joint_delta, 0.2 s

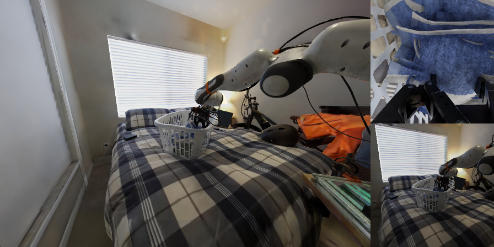R joints -24 67 -33 -56 45 126 50, 642 -543 146, 25 -8 -96, 91 -32 26, 46. Camera 470 332 415, 30 -92 -24, -95 -31 0

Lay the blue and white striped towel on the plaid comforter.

R501498500496500503499501
